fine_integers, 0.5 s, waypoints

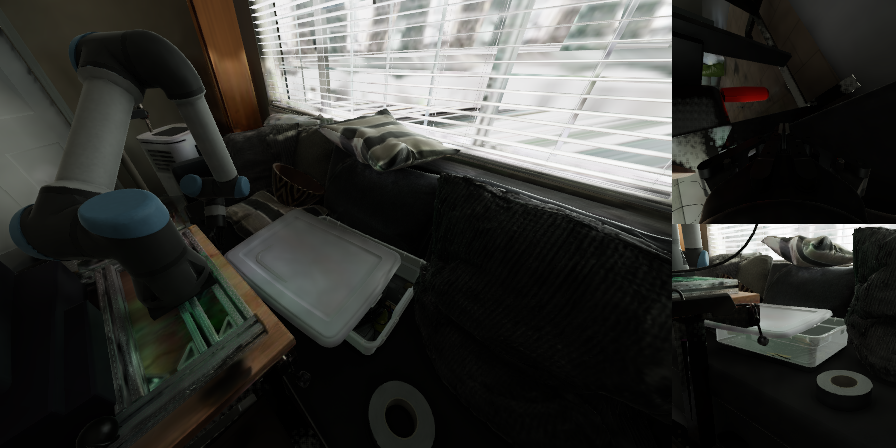R 140 277 269, -42 -58 -70, 41 57 -71, 1. Camera 40 -546 905, 53 59 -61, 72 -70 -6
14015,27740,26902,-8227,-25656,10732,133

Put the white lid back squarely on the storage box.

14003,27636,26653,-8303,-25822,10485,44
